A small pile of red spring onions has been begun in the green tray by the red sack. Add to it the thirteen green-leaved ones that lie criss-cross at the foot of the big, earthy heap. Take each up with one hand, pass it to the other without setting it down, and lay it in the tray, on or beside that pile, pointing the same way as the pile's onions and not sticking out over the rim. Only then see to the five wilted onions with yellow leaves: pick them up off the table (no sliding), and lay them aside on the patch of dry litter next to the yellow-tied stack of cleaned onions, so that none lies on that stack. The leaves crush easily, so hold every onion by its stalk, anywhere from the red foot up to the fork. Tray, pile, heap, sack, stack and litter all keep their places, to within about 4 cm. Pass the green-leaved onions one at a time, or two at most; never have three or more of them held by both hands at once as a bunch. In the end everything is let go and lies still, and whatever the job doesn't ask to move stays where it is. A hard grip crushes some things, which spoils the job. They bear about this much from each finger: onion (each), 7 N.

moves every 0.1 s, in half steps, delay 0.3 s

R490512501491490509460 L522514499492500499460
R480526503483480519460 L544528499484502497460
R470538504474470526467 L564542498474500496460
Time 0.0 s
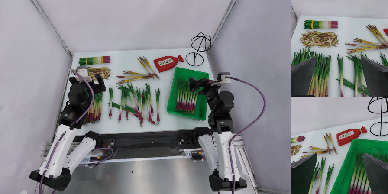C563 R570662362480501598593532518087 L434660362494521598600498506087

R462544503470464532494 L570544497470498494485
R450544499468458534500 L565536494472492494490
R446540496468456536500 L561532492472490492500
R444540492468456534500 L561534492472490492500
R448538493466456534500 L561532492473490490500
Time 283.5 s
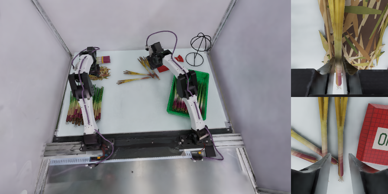C563 R515729433471584545586502551031 L407736420471595511497487599015

R491508515510500505500 L501452478
R491500513508500505500 L501448480
R493496514508500505500 L501436484
R495498510506500502500 L501430488506500500500
R495500508 L499430490508500501500
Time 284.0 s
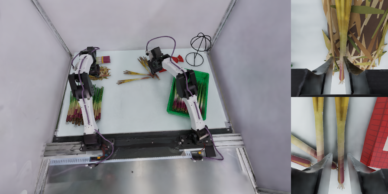C563 R516737431472586543585502552029 L407735418471595509497490599019

R498500506 L499436492506500500500
R498500506 L501444492
R498502506 L503450492
R498504504 L503460492
R500508504 L501464492
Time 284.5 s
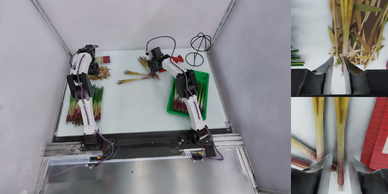C563 R515737432471585544585502552029 L407728416471595509497490599019

R498512504 L500464496506500500500
R498512504 L500466498508502501500
R498508506 L500466500508502501500
R500508504 L500468498506502500500
R500508504 L502476496
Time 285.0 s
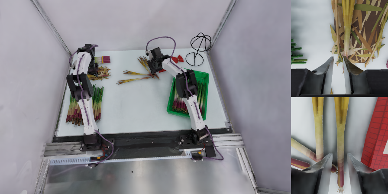C563 R515738432471585544585502552029 L407727415471596508497491600019

R498508504 L502492494
R498506504 L500504494
R498506504 L500510494
R500506502 L500510496
R500508502 L500506498
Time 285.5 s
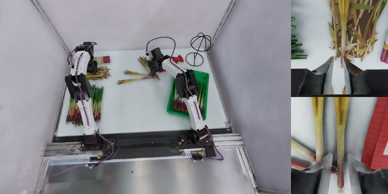C563 R515738432471584545585502552029 L408721416471595512497487599019

R502506500 L500504500
R500504500 L500504500
R500504500 L500504500
R500504500 L500504502
R500504500 L500504502
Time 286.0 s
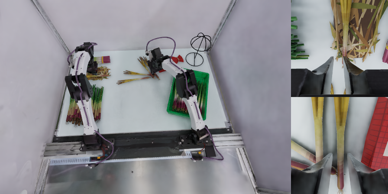C563 R515739432470584546585502552029 L408722415471595511498488599019

R500504500 L500504502
R500504500 L500504502
R500504500
R500504500
R500504500
R502504500
R500504500
R500504500
R500504500
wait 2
R500504500
R500504500500500500482
R500504500500500500482
R500504498498500500487
R500504496
R500504496
R500504496
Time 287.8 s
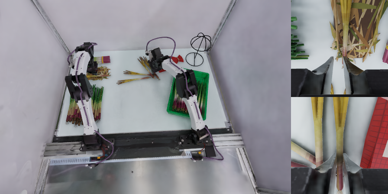C563 R515739433470584546585502552012 L408722415471595510498489599019

R502494494 L500476500502502500523
R502482494 L502452500504504500523
R503462490 L516440497510516499516
R505442488 L531442492516530497500
R505418482496502506500 L547454483520542495500
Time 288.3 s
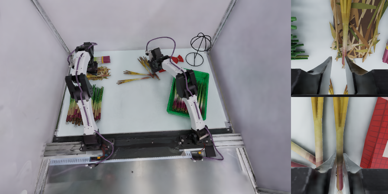C563 R515739433470584546585502552012 L408721415471595511498488599033

R503394482493506514500 L559444490530548494500
R493382478490512527500 L570436507541550493500
R486368473487518539500 L579442517545552493500
R478366466487524549500 L581456517543554491500
R470364462486528553500 L579464515541554489500
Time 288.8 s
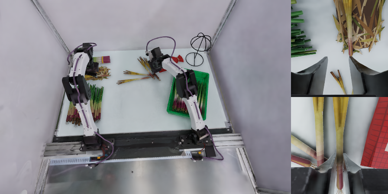C563 R516737430471586541585504552012 L412718411477596518512485598042

R461376453488528557500 L579464515541554487500
R453392449488528559500 L579458515541552485500
R447406452490528559500 L583454514543552483500
R443406460494528562500 L585452514541554481500
R438402468498528564500 L586454510542554479500
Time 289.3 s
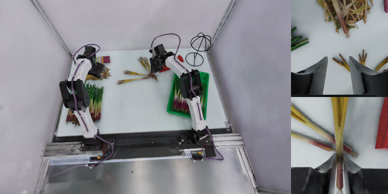C563 R513728422457584534588529538012 L425716410492592537537468587042

R436396470502528566500 L588454508540554479500
R434390472504528566500 L588456504538554476500
R430386471507526569500 L590454500538556474500
R426384471509526569500 L592452500536556472500
R428384471509526569500 L590452496536556472500
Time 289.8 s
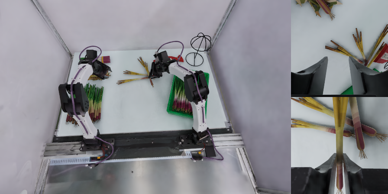C563 R508728410442575532581556516012 L437715409514586550553451569042

R430384473511526569500 L593452494534556470500
R433382476513526571500 L593454490532556468500
R432380469516522561500 L593460486528556468500
R430378465517518553500 L593466484526556468500
R447380484519514539500 L593476482522558465500
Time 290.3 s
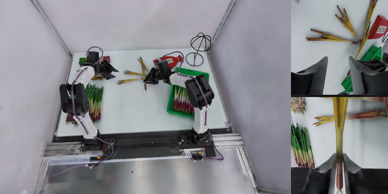C563 R499726400429558539563577500012 L450712409540576552560436547042

R466388504522512532500 L593482482518558465500
R487402521520512523500 L587480484516554465500
R500418526517512517500 L579468489518550467500
R503428520515510513500 L569460491520544469500
R503430516515508511500 L551462491520532477500
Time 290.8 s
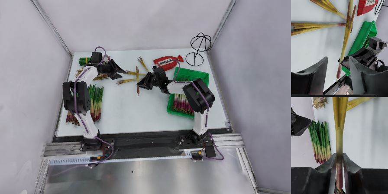C563 R488721391421544543547588497012 L463711406565563542558423526042

R503434514513506511500 L543468489515528479500
R503450512511504509500 L539472489513526481500
R501476508506502504500 L541476493511526481500
R502502504 L541478491511526483500
R500514500 L539478489509524483500
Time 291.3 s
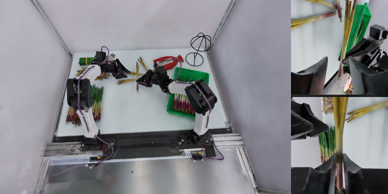C563 R488712393420537548542591501012 L471709405578553532552416514042

R500514498 L537478484509524483500
R500514498 L533478486507522484500
R500514498 L527480486507518486500
R500514498 L521480487507514488500
R500514498 L517482487507512490500
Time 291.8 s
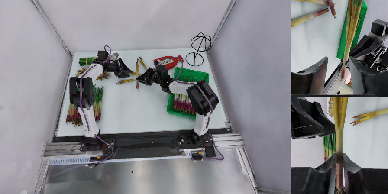C563 R488709394420534550540592503012 L475708406584548526548412508042

R500512498 L517482487507510490500
R500512498 L517482487507510492500
R500512498 L515484489505508492500
R500512498 L511488493504506494500
R500512498 L504490498504504496500
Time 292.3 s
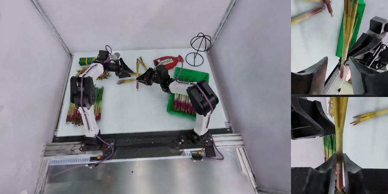C563 R488709394420534550540592503012 L477707405586545523546411506042

R500510498 L500494500
R500504498 L498496502
hold
hold
hold
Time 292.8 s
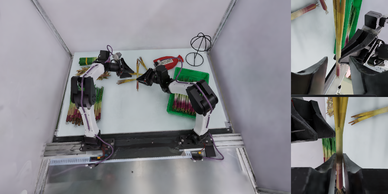C563 R488711394420535549541591502012 L479706404588542520543410503042

hold
L512506497502500502500
L524512494502502502500
L526514494
L531518492500502502500
L526520496
L522522499
L520524501494496502500
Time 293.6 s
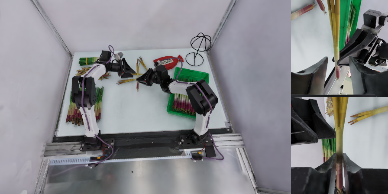C563 R488711394420535549541591501012 L482706403589541519542409498042

L518524503494496504500
L518526503494496504500
L518530503492494505500
L516534503492494505500
L510534503492494505500
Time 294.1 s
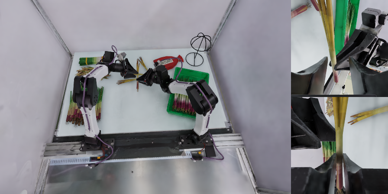C563 R488711394420535549541591501012 L486706403590540518541409495042

L506534500490494505500
L506534500490494505500
L504534500490494505500
L504532500490496505500
L504532500490496505500
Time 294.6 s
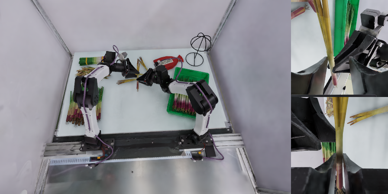C563 R488711394421536550541591501012 L488706403590540519541409494042

L502530500490496503500
L500522500492496503500
L498512500
hold
hold
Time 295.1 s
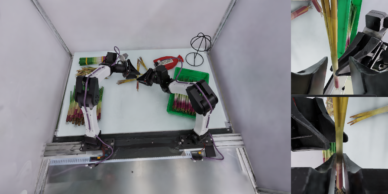C563 R488711394421536550541591501012 L489709403589542518543410498042

L498496500
L500496500
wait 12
L500498500502500498469
L500496500502500498469
L500498500500500500477
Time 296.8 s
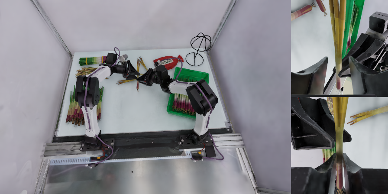C563 R488711394421536550541591501012 L488711403588543519544410500042

hold
hold
hold
hold
hold
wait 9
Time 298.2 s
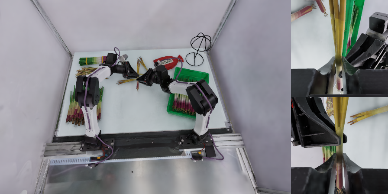C563 R488711394421536549541591501012 L488711403588543519544410500012

hold
hold
hold
hold
hold
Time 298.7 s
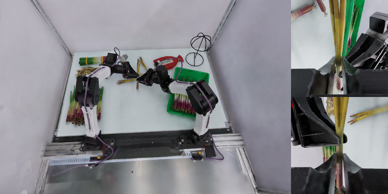C563 R488711394420536549541591501012 L488711403588543519544410500012

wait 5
R500500502500500500523
R500500502500500500523
R500500500500500500517
L500496502
L500496502
L500496502
L500496502
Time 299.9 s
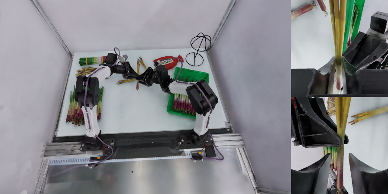C563 R488711394420535549541591502035 L488711403588543518544410501012

R522492501 L500496502
R544482505
R555482516499494486500 L477498513502498500500
R561492524498486472500 L454498523502496502500
R546512529497478458500 L434502532501482510500
R528520532497472452500 L418512535499468518500
R520540531496470446500 L410526530492456524500
R520572529490470441500 L410524528490450527500
R524596528486472437500 L410518532490448529500
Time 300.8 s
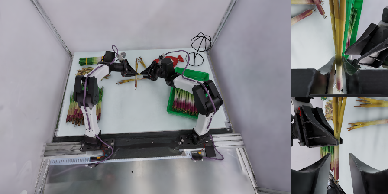C563 R496703401423538551548587508035 L484708406588543522544410499012

R528598526486474437500 L407516538490444531500
R532588528492476437500 L405522538486442531500
R534578532498478438500 L404530534482442531500
R536576534502480440500 L400532529478440529500
R536576534504482440500 L398532529476440528500
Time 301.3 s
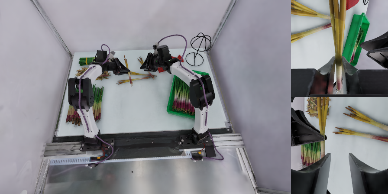C563 R496702411429556542568570522035 L470708412573554542554417513012

R536578532506482440500 L396528529476440528500
R534578534508484440500 L394518531478440529500
R536578534512484441500 L394512533478440527500
R530580532514484443500 L392514529476438524500
R526586528518486445500 L388524523474438524500
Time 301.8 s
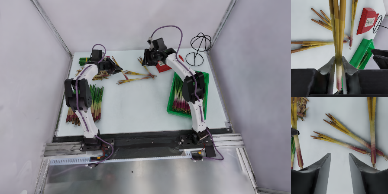C563 R500705423442569544582545536035 L456712418550568554557428538012

R524588528520486447500 L389536517470438524500
R522600524517490457500 L387548511466438522500
R520612525514492467500 L387556507463438520500
R517606517506496476500 L386566498459438517500
R513580511501498484500 L384570492459438517500
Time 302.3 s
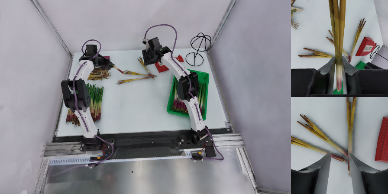C563 R503711430458575551586515548035 L441708424525576560550437560012

R505548510501500490500 L385568488457438515500
R504542506499500492500 L387566484457438515500
R504546500495500492500 L389566483457440513500
R504546496492500493500 L389572479455440511500
R504544496492500493500 L395582475455442509500
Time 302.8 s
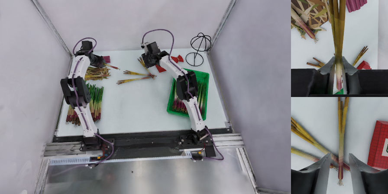C563 R504719433464575555586504551035 L425711427503585552531450581012

R502534496494502496500 L399592475455444509500
R502516496 L418604472461458507500
L436606472469472508500
R498496496 L452600473475482508500
R498496496 L459582477481488509500
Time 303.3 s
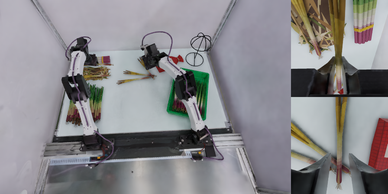C563 R505725433466578553586502551035 L409716430489592538506463593012

R498496496 L465580486483490509500
R498496496 L469582486483492509500
R500496498 L469584484483492509500
R500494498 L469580484483492509500
R500494500 L471572482485492509500
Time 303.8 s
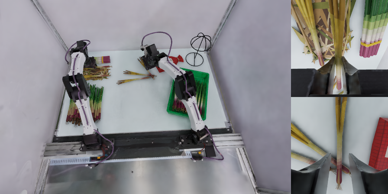C563 R505725433467578553586502551035 L405724430487594532500468595012

R500494500 L471570482485492509500
R500492500 L471570482485492509500
R500492502 L471568482485492509500
R500492502 L471570480485492509500
R500490502 L471568478483492509500
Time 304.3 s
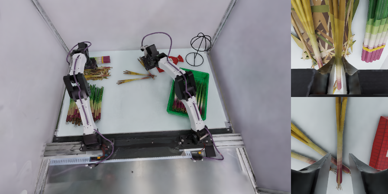C563 R505726432467578553586502551035 L405728431487594532500468595012

R500490502 L472566476483492509500
R500490502 L472560476483492509500
R500492502 L472556476483492509500
R500492502 L472554476483492509500
R500492502 L472556476483492509500
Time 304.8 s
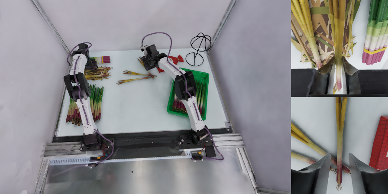C563 R505726432467578553586502551035 L405730431487594532500468595012

R500492502 L474550476486492507500
R500492502 L481536481488494505500
R500492502 L489514489494496504500
R500492502 L496500498
R500492502 L500494500
